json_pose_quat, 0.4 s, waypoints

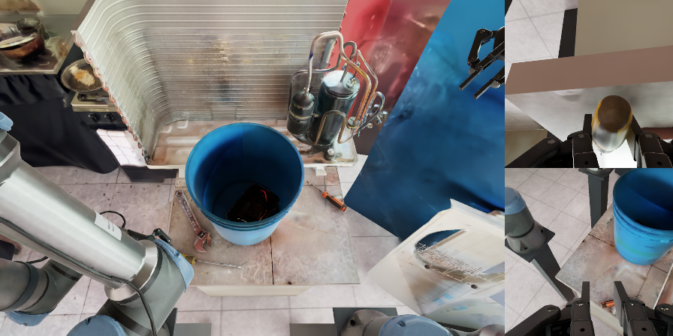R 430 -406 536, -40 54 -74, 83 56 -4, 24. L 227 254 19, -9 -70 -71, 99 -13 0, 31. Camera 46 20 875, 51 -2 -86, 0 -100 2
{"right": {"position": [0.430, -0.406, 0.536], "rotation": [0.329, -0.443, -0.820, -0.153], "gripper": 0.024}, "left": {"position": [0.227, 0.254, 0.019], "rotation": [0.252, 0.695, 0.610, -0.285], "gripper": 0.031}}

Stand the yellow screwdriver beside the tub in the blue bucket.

{"left": {"position": [0.231, 0.254, 0.076], "rotation": [0.239, 0.727, 0.592, -0.254], "gripper": 0.000}}
